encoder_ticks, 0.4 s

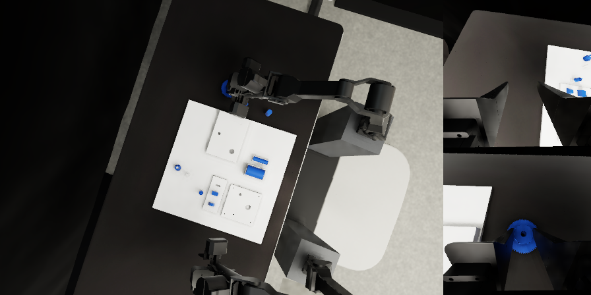R joints 6 113 63 0 0 0, 480 -198 28, 65 7 -76, 11 -99 1, 29. L joints 15 83 59 -31 0 0, 359 347 136, 55 15 -82, 26 -97 0, 50. Camera 414 40 1196, 2 -4 -100, -93 -38 0
2121,3335,2768,2053,2052,2046,29,2224,2990,2715,1696,2051,2049,50

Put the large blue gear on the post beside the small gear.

2153,3297,2817,1967,2058,2053,18,2224,2990,2715,1696,2051,2049,50
